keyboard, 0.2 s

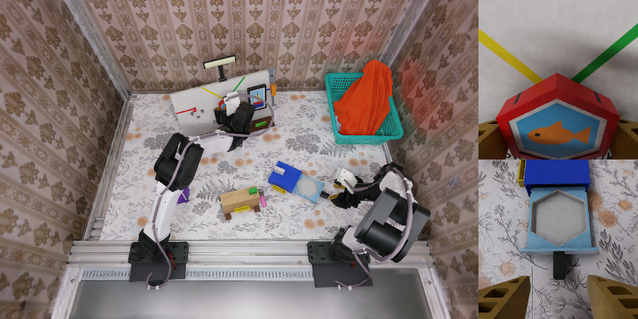R 316 879 361, -58 75 32, 49 0 87, 45. L -64 813 704, -29 28 91, 95 -1 31, 72. Camera 949, -2 87 49, 100 3 0

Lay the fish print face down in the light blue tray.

L> x10
